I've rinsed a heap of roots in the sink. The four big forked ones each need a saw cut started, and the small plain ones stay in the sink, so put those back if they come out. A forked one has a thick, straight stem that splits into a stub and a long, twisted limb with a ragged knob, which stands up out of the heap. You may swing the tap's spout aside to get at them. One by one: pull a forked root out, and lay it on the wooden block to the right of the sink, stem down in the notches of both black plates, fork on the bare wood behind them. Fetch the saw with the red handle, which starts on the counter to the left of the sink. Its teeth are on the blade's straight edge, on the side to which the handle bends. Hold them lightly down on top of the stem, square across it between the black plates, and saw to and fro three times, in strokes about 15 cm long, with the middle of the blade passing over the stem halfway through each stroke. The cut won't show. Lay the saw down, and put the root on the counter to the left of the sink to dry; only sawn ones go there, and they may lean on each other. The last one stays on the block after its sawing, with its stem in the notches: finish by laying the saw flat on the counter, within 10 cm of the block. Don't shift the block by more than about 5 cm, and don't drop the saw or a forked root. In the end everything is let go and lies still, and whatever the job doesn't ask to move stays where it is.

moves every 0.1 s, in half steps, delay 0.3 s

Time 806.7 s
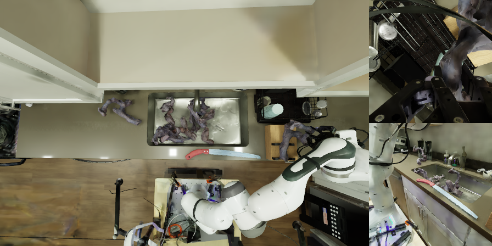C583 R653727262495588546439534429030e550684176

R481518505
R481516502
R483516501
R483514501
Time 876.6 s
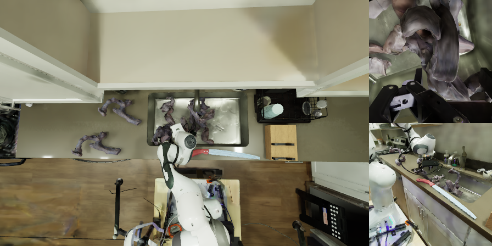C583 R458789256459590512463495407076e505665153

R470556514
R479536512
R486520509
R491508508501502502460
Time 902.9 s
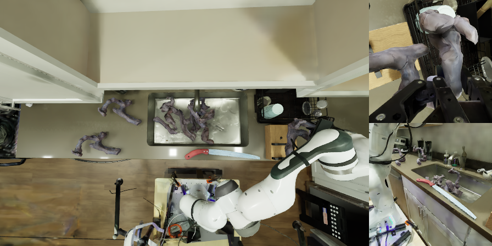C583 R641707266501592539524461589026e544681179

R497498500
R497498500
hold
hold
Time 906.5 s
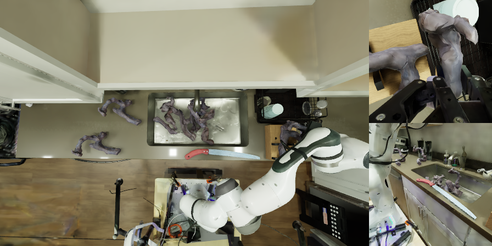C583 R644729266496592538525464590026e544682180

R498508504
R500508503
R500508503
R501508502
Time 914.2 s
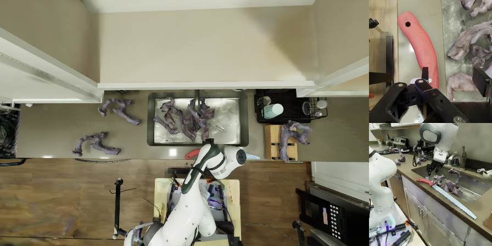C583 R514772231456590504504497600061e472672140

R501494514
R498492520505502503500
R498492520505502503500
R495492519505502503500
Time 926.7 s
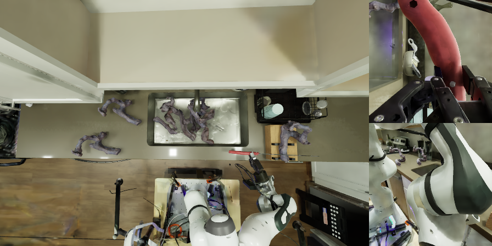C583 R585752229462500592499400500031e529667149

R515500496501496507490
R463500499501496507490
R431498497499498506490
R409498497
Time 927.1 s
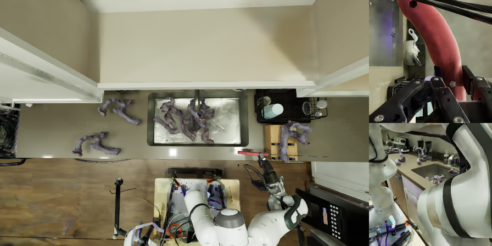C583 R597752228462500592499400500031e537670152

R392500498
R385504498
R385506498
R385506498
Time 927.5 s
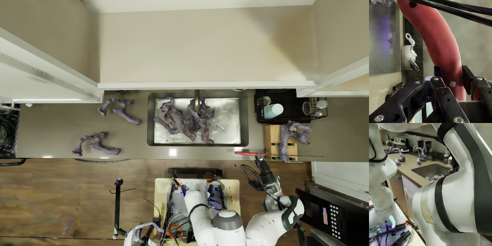C583 R591751228461498592502400498031e534669150

R385506498
R389508497496498495490
R400508501496498495490
R409510505496498495490
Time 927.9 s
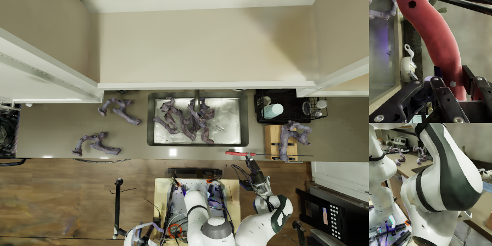C583 R576751228461497592504400498031e523666145

R458516511
R503520516
R551522515
R584524514
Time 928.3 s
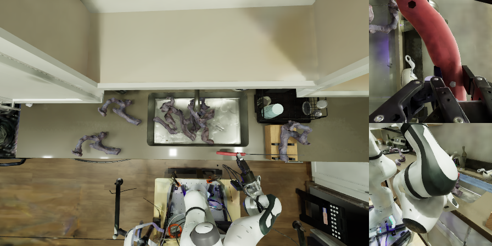C583 R563751228460497592504400499031e514664141

R601526513
R613524508
R616520506
R613516503
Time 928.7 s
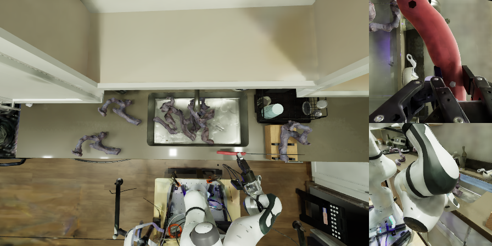C583 R566751229461499592502400500031e515665142

R614514500
R614512500
R610510498501496504490
R601506497501496504490
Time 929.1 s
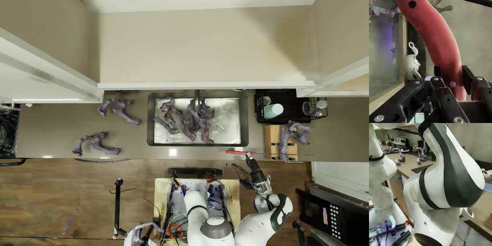C583 R581753229462500592501400501031e526666147

R591504498501496504490
R547502498501496504490
R503500497499496506490
R458498499501496507490
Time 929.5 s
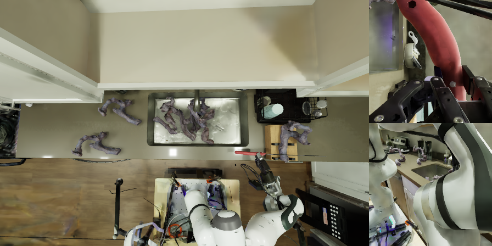C583 R594753228462500593500400500031e535669151

R426496498499496506490
R408496498499496506490
R391498499
R387500497
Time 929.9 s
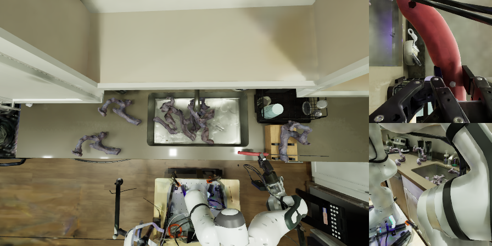C583 R596752228462499592501400500031e537670152

R388504499
R387506497
R385506498496498495490
R389506497496498495490
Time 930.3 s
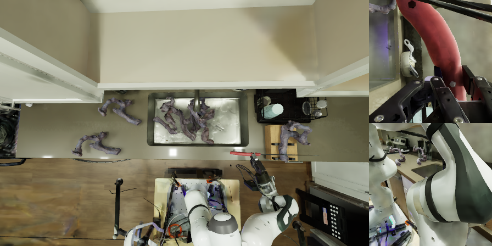C583 R583751228461496592504400498031e529667148

R398508501496498495490
R409510505496500495490
R456516510496500495490e465498498
R503520516e510500518
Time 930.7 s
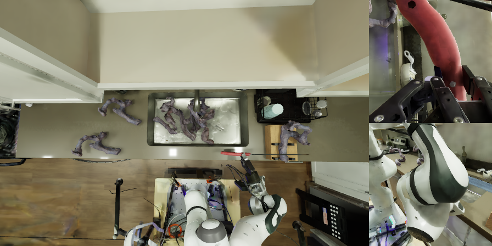C583 R569750228460496592505400498031e518665144

R553522514
R587524512
R604526510
R613524508
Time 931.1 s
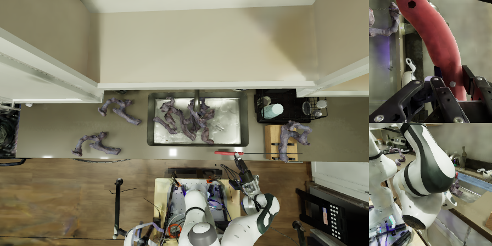C583 R561751229460498592504400499031e512664142

R613520506
R611516503
R614512500
R614510497501496504490
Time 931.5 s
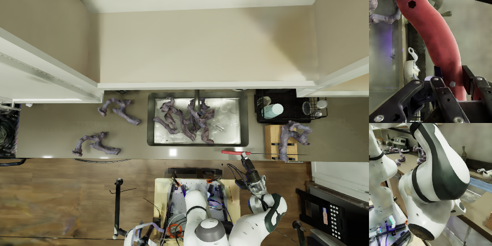C583 R573752229462500592502400500031e520665145

R610510498501494504490
R598506497501494504490
R590504496501494504490
R533502496499494506490
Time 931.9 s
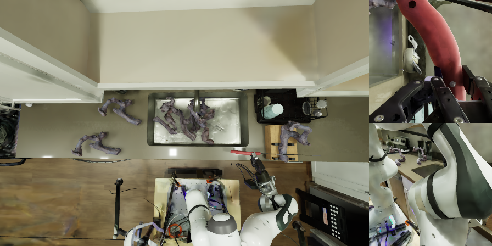C583 R588753229463500593501400500031e531668149

R481500495499494506490
R449498495499494506490
R421498495498494504490
R400498494498494501490
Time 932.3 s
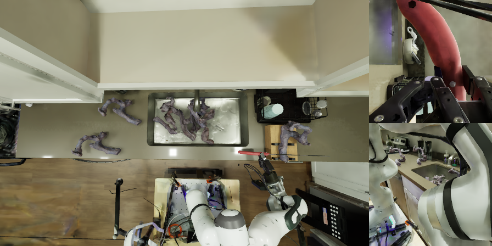C583 R598752229463499593501400499031e538670151

R390500495
R384502497
R384504497
R387506497
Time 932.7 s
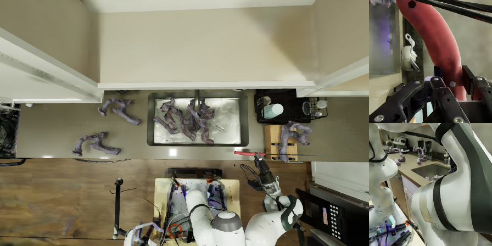C583 R590751228461497592503400498031e533669150

R387506497
R393506499
R402506500
R420506501
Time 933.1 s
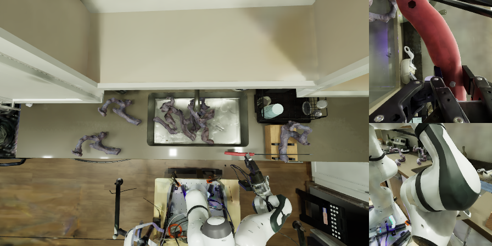C583 R575751228460496592504400498031e523666146

R453474505
R482442512
R497446513
R502462512
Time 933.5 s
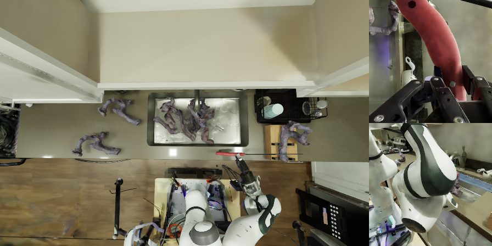C583 R562751227460497591504400498031e512664142

R502484509
R502498509
R502506509495502504490
R501504507
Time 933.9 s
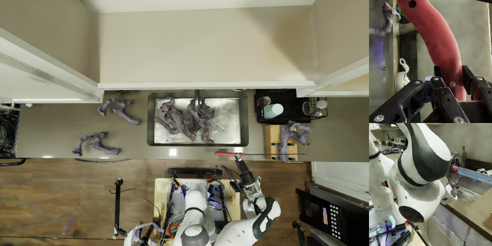C583 R560743228459498591501400498031e504664138

R501502504
Re498500510
Re498500510
hold
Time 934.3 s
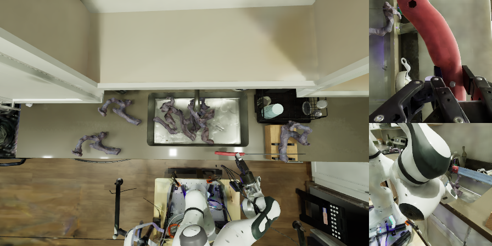C583 R560744229460499592502400500031e503665138

R505498496
R503496495
R502496496
R499496498
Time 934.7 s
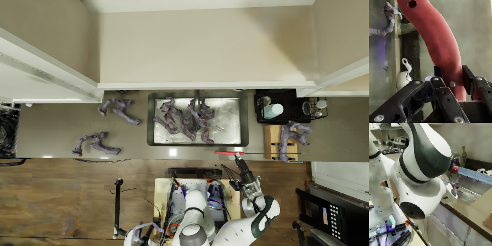C583 R560744229460499592503400501031e502665139

R497494500
R497496500
R497496500
hold
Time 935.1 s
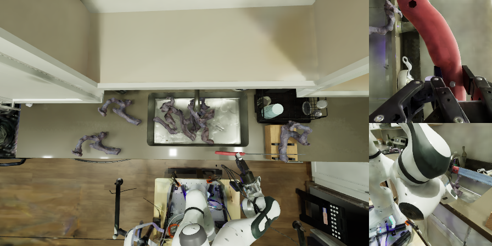C583 R561744229461500592502400501031e502665139

hold
hold
hold
R494490499487500500490
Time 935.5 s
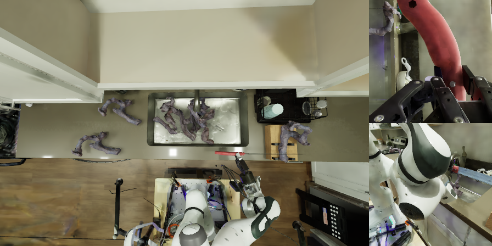C583 R560743229460499592503400500031e501665139

R487478497473500499490
R482480497456500497490
R474486493447500495490
R470492491440500493490
R468496490440502493490
R460500489440502493490
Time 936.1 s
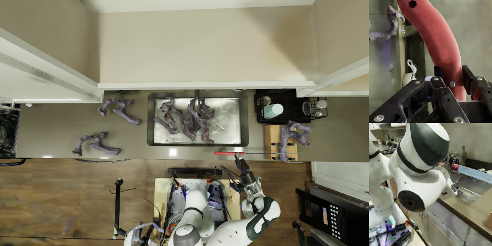C583 R559741229459508591505401511031e494666138

R456502490440502493490
R444500492440504493490
R437498495440504493490
R429496496442504493490
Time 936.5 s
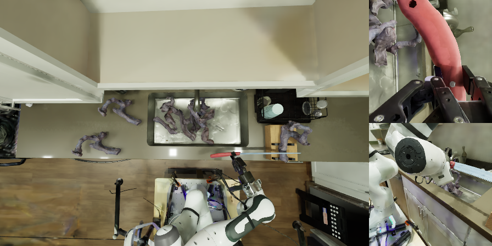C583 R552740229458533584504408539031e476671134

R425494497447504492490
R419492496451504494490
R413490498455502495490
R413496498453502497490
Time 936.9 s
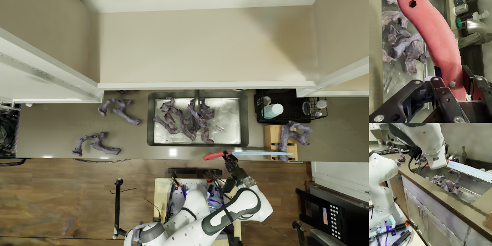C583 R541740229458557571504423564031e462679133

R413502498451500496490
R423520501451500496490
R432536502448498496490
R452556501452498498490
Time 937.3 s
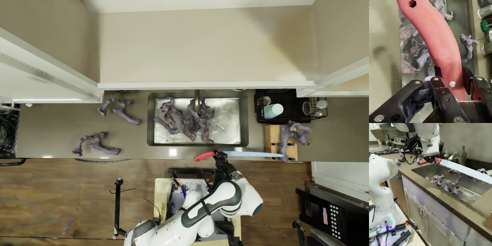C583 R527741229459572556505441580031e451688131

R467570501455498498490
R481558502466496499490
R494560505469496500490
R504566507470496501490
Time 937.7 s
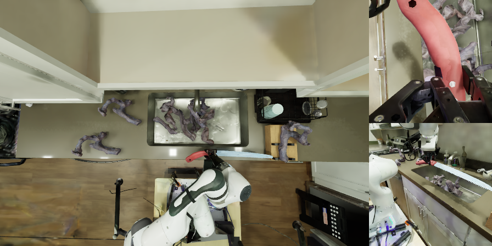C583 R516749228460584536507463593031e448692131

R510572512472496500490
R511580514472496500490
R513582515470494501490
R513580515472494500490
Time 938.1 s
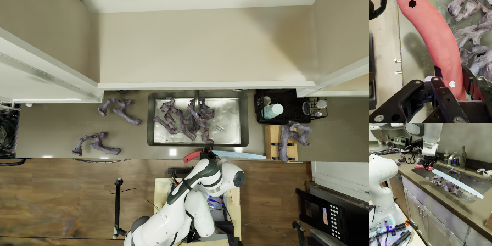C583 R512761227460589522507480598031e449690135

R511580517478494502490
R511580520486494501490
R508556519491494502490
R506544521497494503490
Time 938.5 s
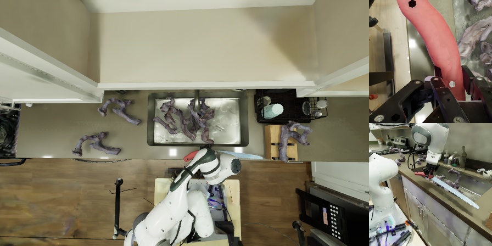C583 R512775226460591508508495600031e453685142

R504534520501494502490
R505526522504494502490
R504520520506494501490
R502510519506494501524
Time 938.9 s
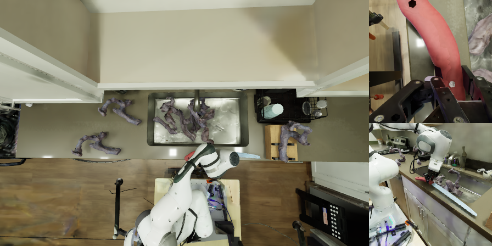C583 R513785226459591501508502600031e459681148

R504504517507494499524
R504502517507494499524
R505500516507494499517
R504500515507494499508
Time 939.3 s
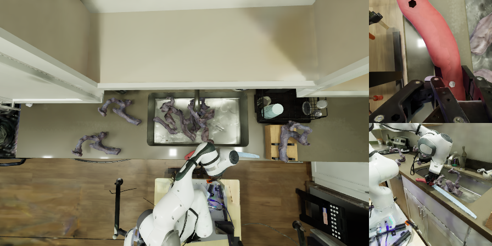C583 R513788227459591501508503600034e461679150

R502500512506494501500
R499500511504494502500
R496500508
R497498505
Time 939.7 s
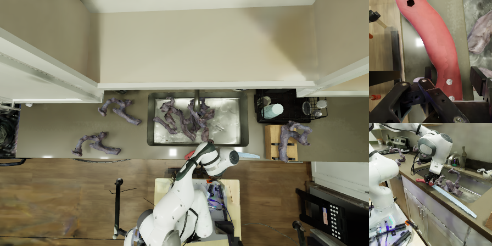C583 R514788228459591502508502600055e462679150

hold
hold
hold
R503456497
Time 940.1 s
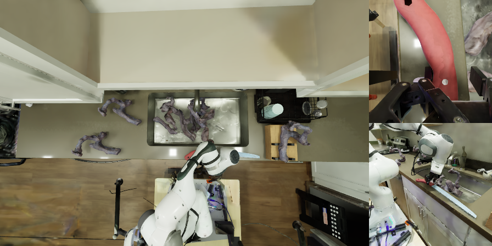C583 R513788229458591502506500600055e463678150

R507412496
R525376490499500498516
R543360483497502497516
R559360478495504497514
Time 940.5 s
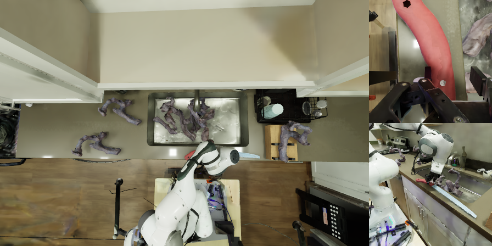C583 R513786230458591503505499600055e464677150

R565364475493504498505
R571368473492504499500
R574368473492506499500
R573368476491504502500
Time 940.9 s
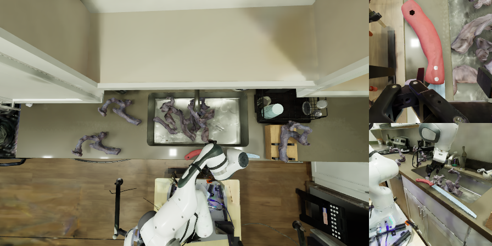C583 R520768230459591505503496600071e463678147

R573368479491504502500
R550404482491502505500
R528442487491502505500
R510472487491502505500
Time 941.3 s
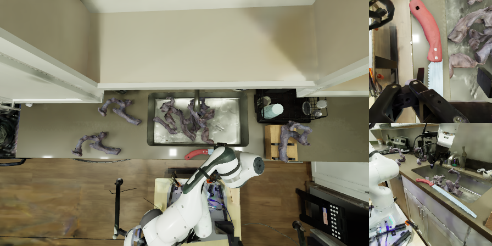C583 R531749227461592506504496600071e465676149

R500488487490502503500
R496490485490504503500
R496490485490504500500
R498490488493504501500
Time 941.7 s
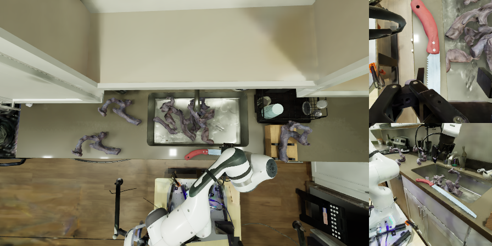C583 R536740227460591506504496600071e470674150

R499494493
R501498494
hold
hold
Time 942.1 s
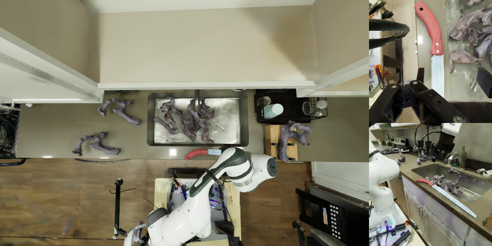C583 R536739226459591503505499600071e471673151

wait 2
R504492507503498500500e506498498
R520466525513498500500e526486491
R550426549527500501500e559472480
R592384575542502504500e604456472
R641354594555504507500e652446468
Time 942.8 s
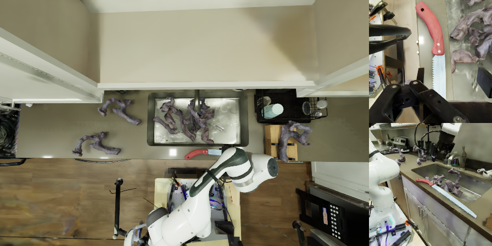C583 R536739225459591503506500600071e472673151

R690344603563510511500e694444475
R652394582547508513500e663458488
R688412581544512513500e684470507
R727434585540520508500e696486528
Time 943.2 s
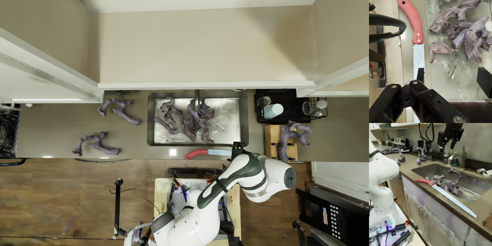C583 R549722233462590520508481598071e480669148

R780446586538528502500e713504548
R716468569525520503500e667510547
R729498566517524499500e665526566
R736520571511526491500e656542584
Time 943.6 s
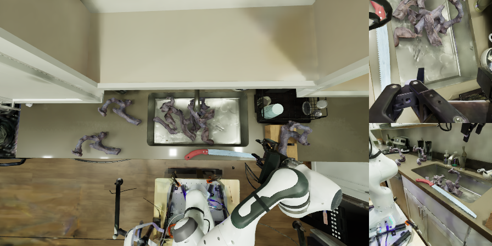C583 R578707240464582544518460590071e503665147

R749530570506530482500e649556597
R738542569499528477500e637566608
R702544570493522475500e613570609
R652536569491516476500e585564598
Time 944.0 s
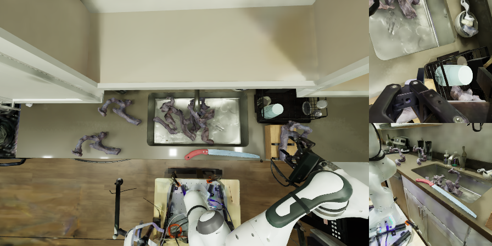C583 R614706245473579555529452583071e526667154

R602522561492510481500e559552576
R560508549497506487500e535534549
R533498535501504492500
R520494525502504496500
